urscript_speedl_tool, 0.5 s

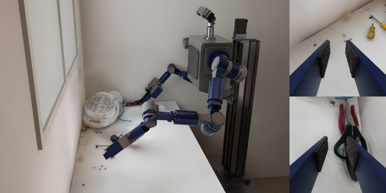R -8 812 2140, -63 77 6, -12 -18 98, 32. L -160 727 1239, -60 70 40, 55 0 84, 26. Camera 858, 0 34 94, 100 0 0

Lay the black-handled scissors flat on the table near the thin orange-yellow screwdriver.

speedl(in_tool([-0.014, -0.005, 0.022, 0.00, 0.00, 0.00]), a=5) # right
rq_move(164) # right
speedl(in_tool([0.000, 0.000, 0.000, 0.00, 0.00, 0.00]), a=5) # left
rq_move(178) # left
